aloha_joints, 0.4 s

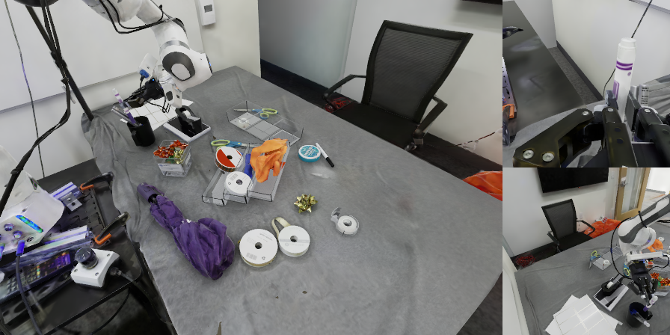R joints -1 37 15 -107 33 84 28, 355 255 196, -83 45 -32, 48 87 -3, 14. Camera 269 -714 629, 39 62 -68, 82 -57 -6
[-0.019, 0.653, 0.253, -1.869, 0.574, 1.464, 0.497, 0.16]

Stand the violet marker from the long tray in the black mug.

[-0.005, 0.771, 0.233, -1.810, 0.546, 1.499, 0.463, 0.01]
